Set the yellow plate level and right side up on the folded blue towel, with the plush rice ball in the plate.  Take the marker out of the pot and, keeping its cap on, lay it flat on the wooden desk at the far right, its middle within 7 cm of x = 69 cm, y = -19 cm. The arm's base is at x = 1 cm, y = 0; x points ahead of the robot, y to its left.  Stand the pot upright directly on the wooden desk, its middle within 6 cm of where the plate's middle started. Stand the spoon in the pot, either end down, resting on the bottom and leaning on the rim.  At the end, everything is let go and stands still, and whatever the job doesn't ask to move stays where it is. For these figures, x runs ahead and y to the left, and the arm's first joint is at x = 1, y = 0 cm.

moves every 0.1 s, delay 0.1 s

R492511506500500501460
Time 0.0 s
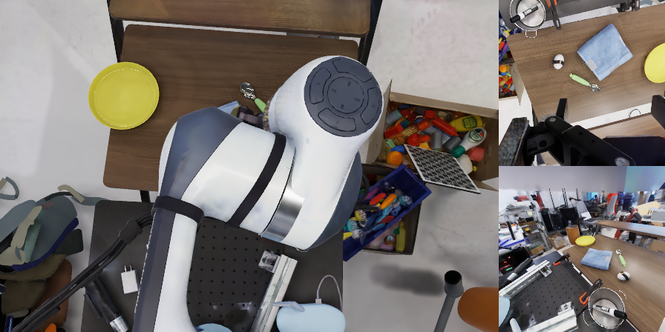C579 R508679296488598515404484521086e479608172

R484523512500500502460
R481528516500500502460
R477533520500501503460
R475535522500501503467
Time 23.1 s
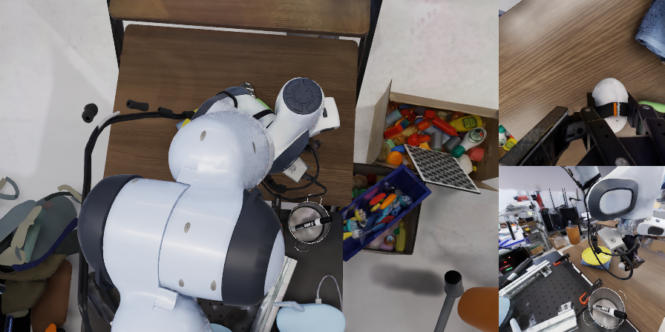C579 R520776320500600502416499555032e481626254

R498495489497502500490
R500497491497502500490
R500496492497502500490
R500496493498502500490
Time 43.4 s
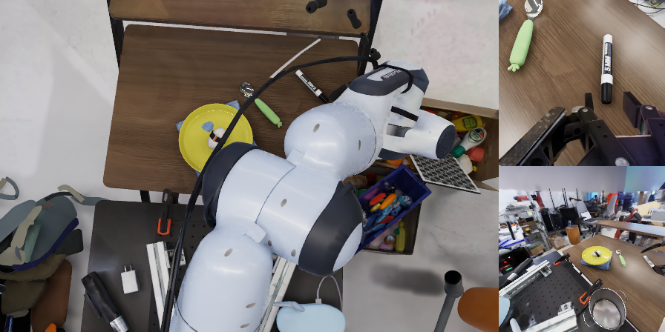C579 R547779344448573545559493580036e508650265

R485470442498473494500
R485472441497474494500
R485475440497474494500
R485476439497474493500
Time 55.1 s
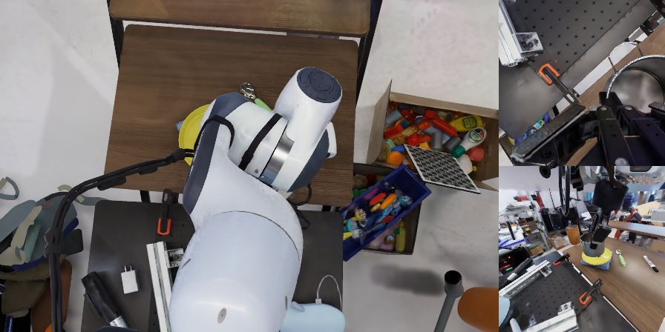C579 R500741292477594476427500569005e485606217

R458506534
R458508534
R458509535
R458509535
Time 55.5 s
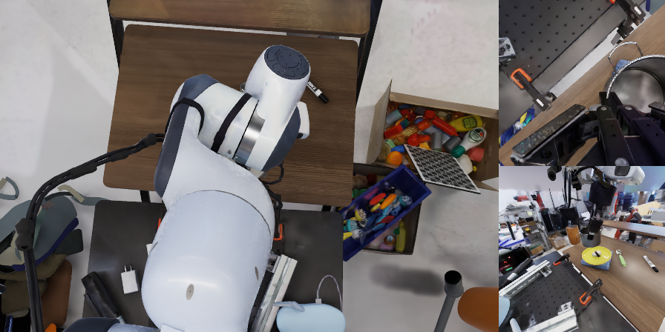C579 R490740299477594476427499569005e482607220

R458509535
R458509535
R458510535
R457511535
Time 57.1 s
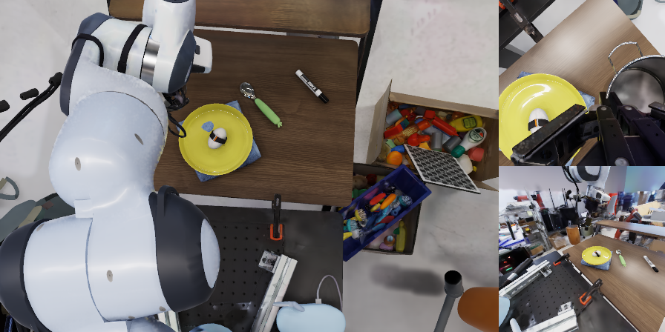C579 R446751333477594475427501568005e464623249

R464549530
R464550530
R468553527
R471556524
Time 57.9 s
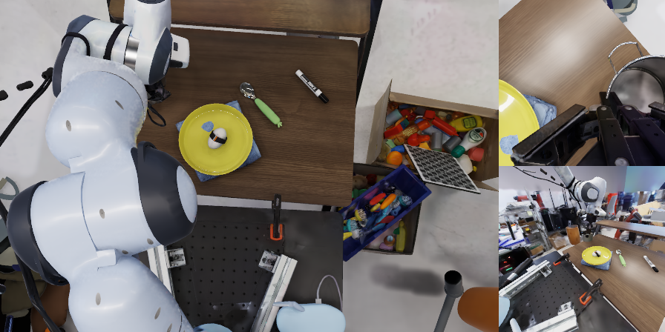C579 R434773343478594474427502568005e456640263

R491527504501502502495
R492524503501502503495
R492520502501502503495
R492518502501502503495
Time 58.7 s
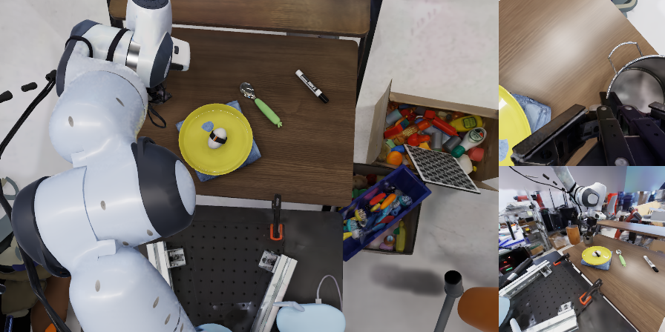C579 R433777344478594475428502569007e455644265

R494514500500501502527
R497511501500500501518
R500499502500500501508
R503487504
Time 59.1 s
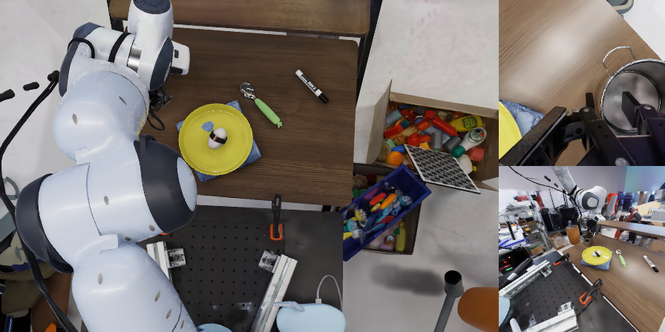C579 R432780344476594475429501570034e455645266

R509470507501498501506
R514457508501497500506
R526459501502491500500
R537466494504485499500
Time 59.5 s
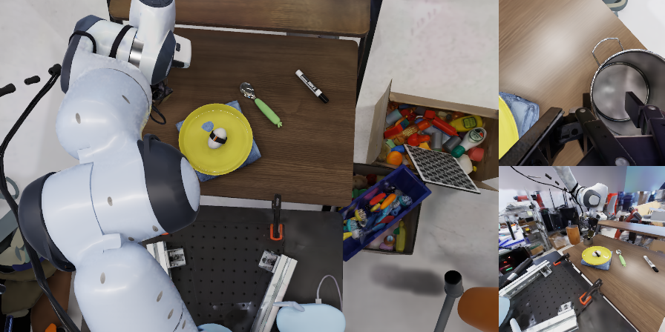C579 R433774349475594478428497569040e457644266

R547478486506480498500
R552488479507476498500
R554493477509474497500
R553494477510473497500
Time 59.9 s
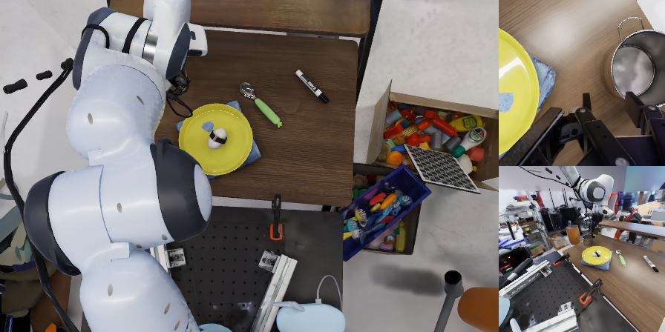C579 R447771350479596481416492553040e461639264

R552493477510473497500
R550491476510473498500
R549491477511473498500
R547491477511472498500
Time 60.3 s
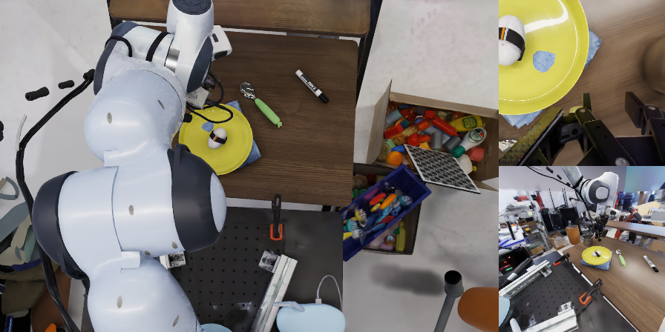C579 R462773348485598488405489529040e466636262

R545491477511472498500
R544491477510472499500
R543491478510472499500
R544491478511472499500
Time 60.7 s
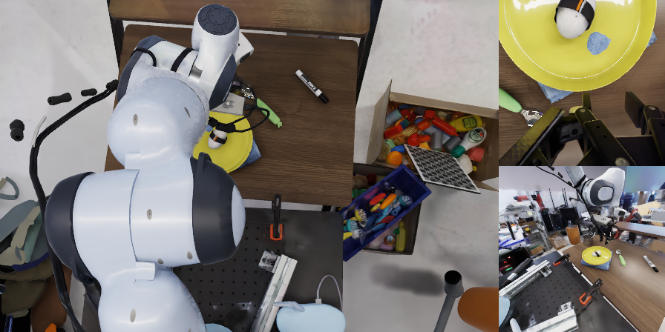C579 R476774346487599495401487502040e472632260

R544491479511472498500
R543491478511472498500
R542491479511472498500
R541491480511472499500
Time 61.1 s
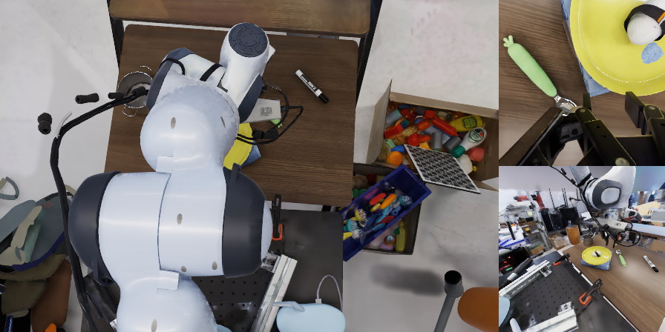C579 R490774344488599504404490475040e480630258

R541491480511473499500
R538491481510475500500
R528491483508480500500
R522491485507483499500
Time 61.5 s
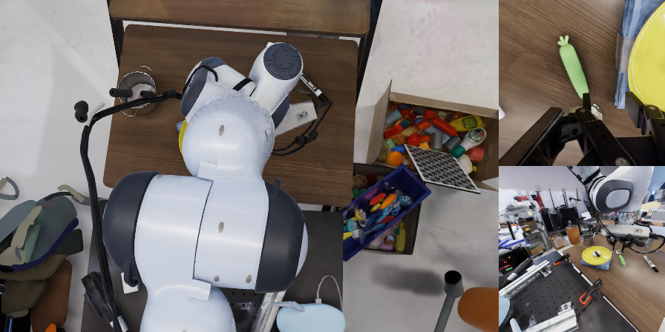C579 R503775341486599511412493452040e489629256

R517491487506485499500
R513491488506486499500
R512491488505488499500
R510491489504490499500
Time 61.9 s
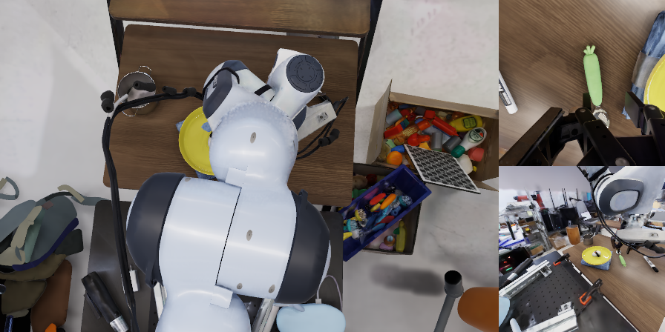C579 R509775340485598515419496441040e494629255

R508492489503492499500
R506492489503493499500
R505492489503493499500
R506493489502493499500
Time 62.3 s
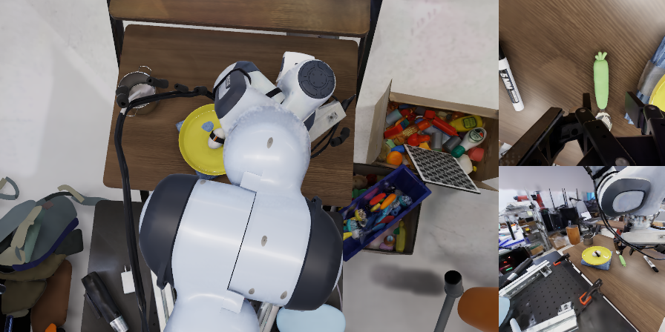C579 R513775340484597517423498436040e497629254

R506493489502494499500
R503493490501495499500
R500493491501496499500
R497493492501497499500
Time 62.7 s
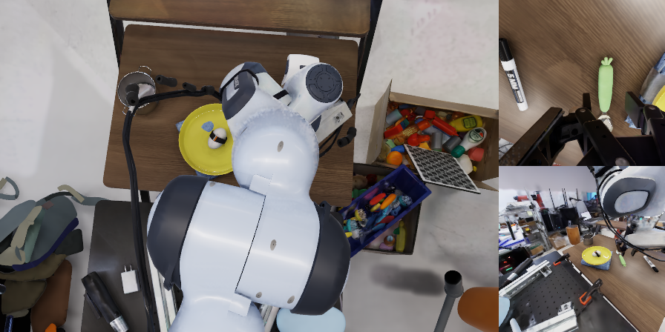C579 R515775339484597517425499434040e499629253

R496493492
R497494491
R498494491
R498494491
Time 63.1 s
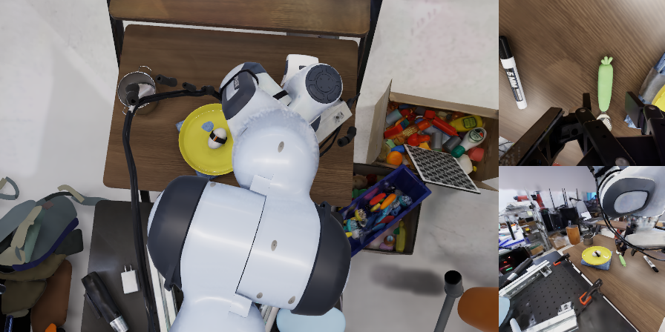C579 R515775339484597518426500433040e499628253

R498493494
R499495496
R499497498
hold
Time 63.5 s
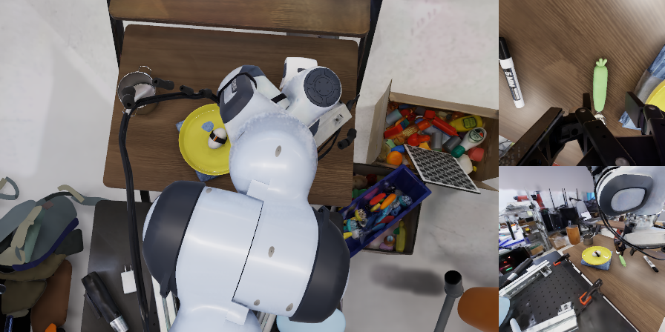C579 R514773337484597518427501432040e498627251

hold
R501502502
R501502502
R501502502
R501502502
R501502502
R501502502
R500502502
R500502502
R500502502
R500502502
R500502502
R500501502
R500501502
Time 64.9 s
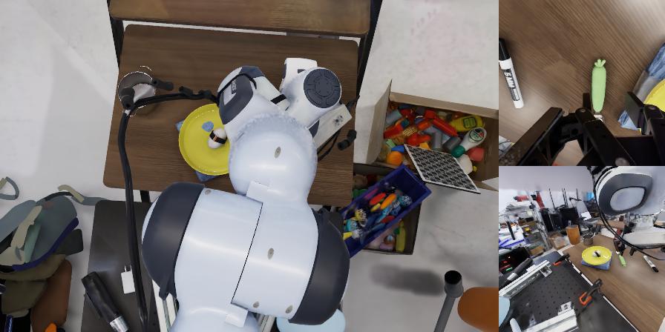C579 R514773337484597518427500432040e498626251

hold
hold
hold
hold
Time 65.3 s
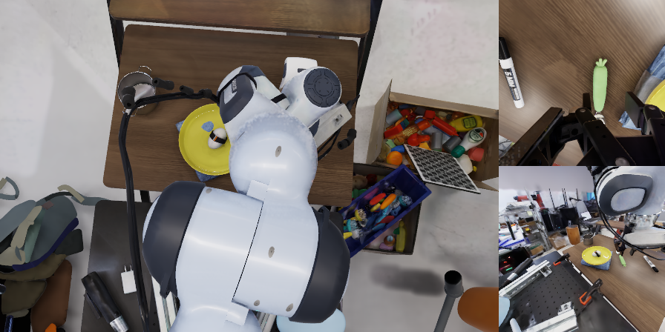C579 R514773337484597518427500432040e498628252

hold
R498514502
R495529504
R494534505
R494539506
R496538507
R498530508
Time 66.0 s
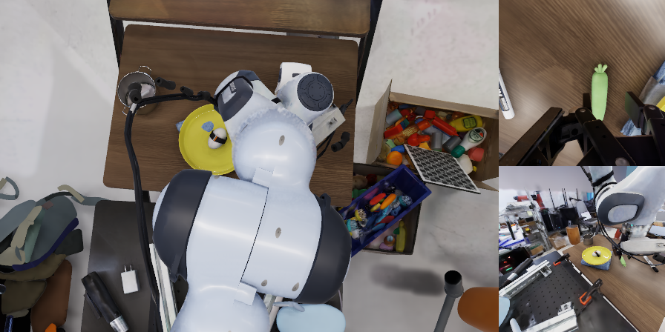C579 R512783338484597517426500432040e500633257

R498523508
R499516507
R500511505
R500508504
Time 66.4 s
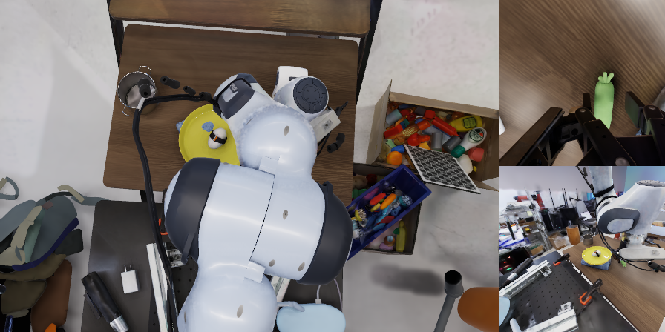C579 R511790339484597517426500432040e501638260

R500506503
R500503502
hold
hold
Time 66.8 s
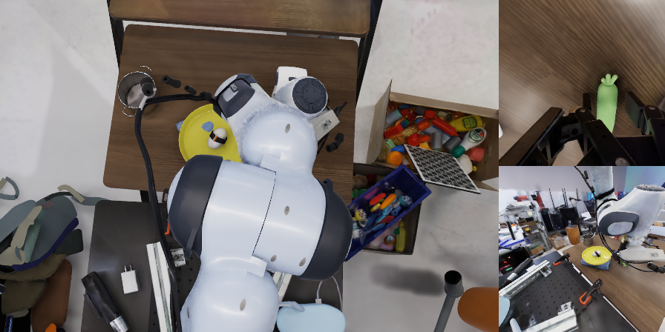C579 R511791340484597518426500432040e502639261

hold
R500500500500499500460
R500500500500499500460
R500500500500499500463
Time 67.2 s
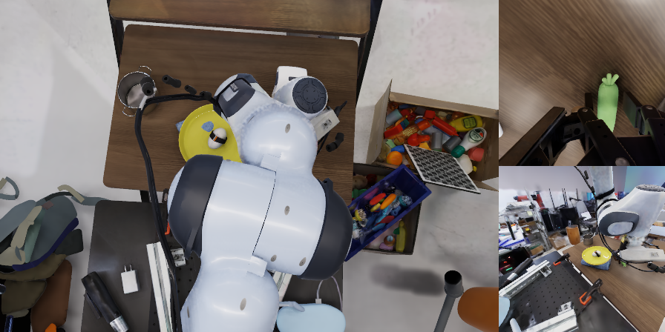C579 R511791340484597518427500432032e502639261

R500500500500499501473
R500500500500500501480
R500500500500500501481
R500500499499500500481
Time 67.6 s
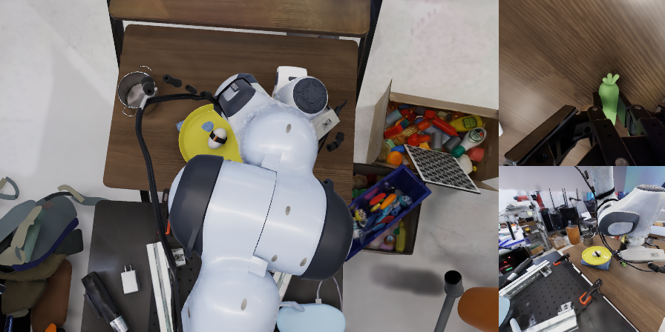C579 R511791340484597518427500432019e502640261

hold
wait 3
R500488498
R502476497
R500458497
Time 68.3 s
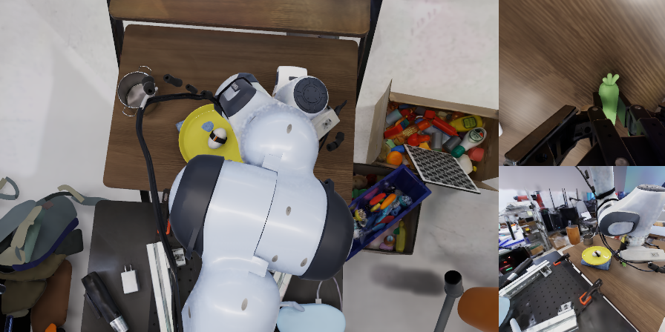C579 R511790340483597518427500431019e501638260

R497441497
R492439496
R487444493
R489462489
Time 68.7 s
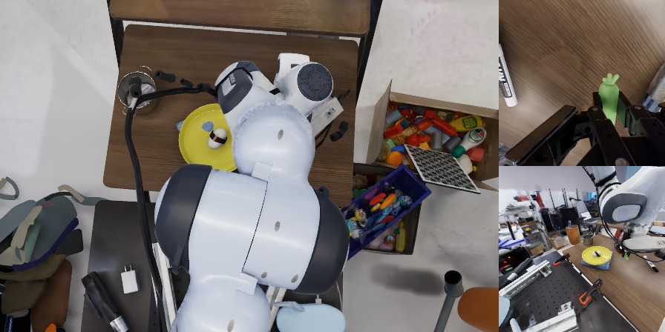C579 R510777344482597519428500431019e499632257

R493478486
R498490485
R501495486
R502496488
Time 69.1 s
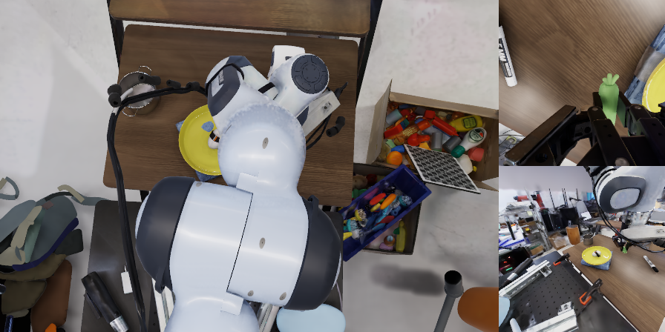C579 R508772343482597518428500431019e496628253

R502495490
R501494492
R500494494
R499495496
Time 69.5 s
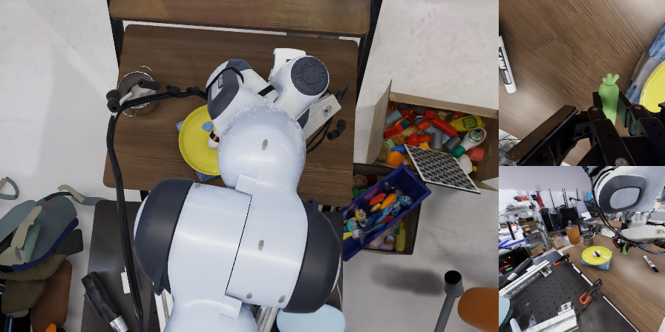C579 R508772341484597517427500432019e496627253

R499498498
hold
hold
R501502501
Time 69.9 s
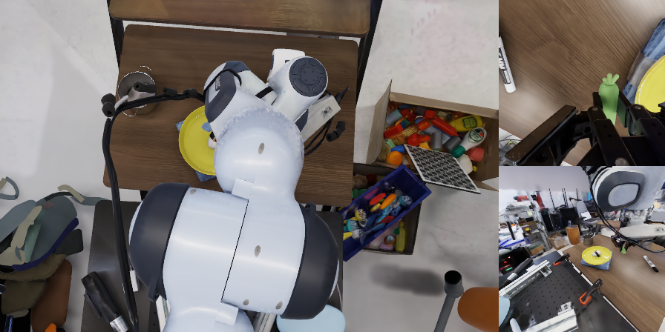C579 R508771340484597517427500432019e495626252

R501502502
R501502502
R500502502
R500502502
R500502502
R500502502
R500502502
R500502502
R500502502
R500502502
R500501503
R500500503
R500500502
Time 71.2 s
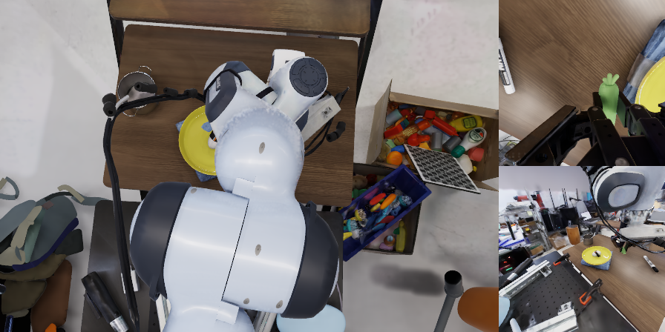C579 R508771340484597517427500432019e495626252

hold
hold
hold
R492494501499497497490
R484489503497494494490
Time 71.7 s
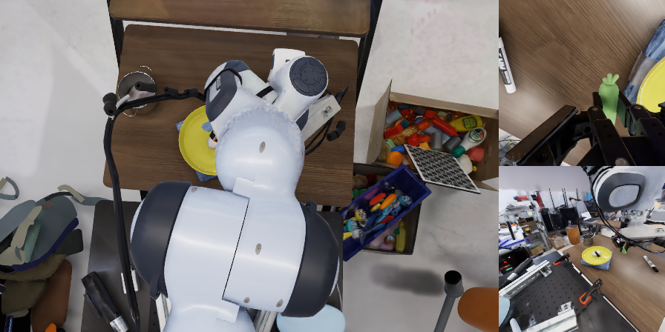C579 R508771340484597517427500431019e494626252

R473481505495491490490
R465474505494490488490
R460469504493489486490
R460468503493489485490
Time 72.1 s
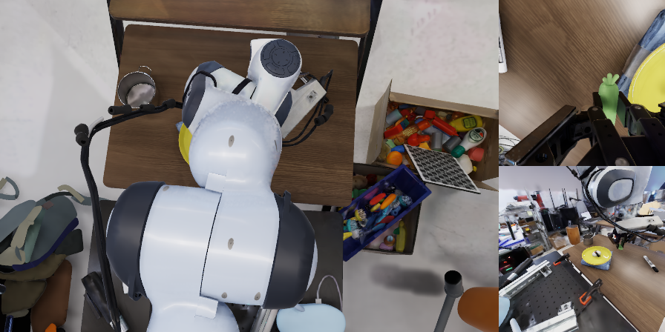C579 R498768343494599510437504423019e486625253

R461470502493489485490
R462472502493489485490
R462476503493489485490
R462478504493489485490
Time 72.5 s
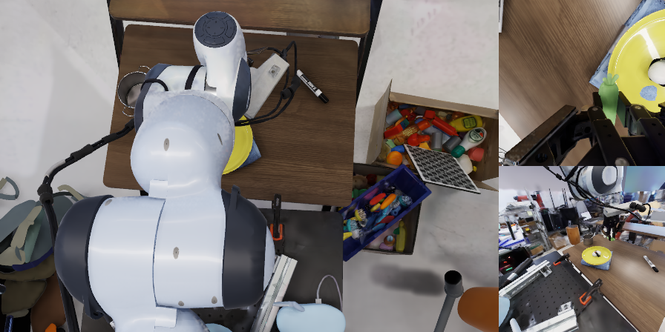C579 R487761345507600504448507415019e477623251

R462480505493489485490
R461481507493488484490
R461483508493488484490
R461486510493488484490
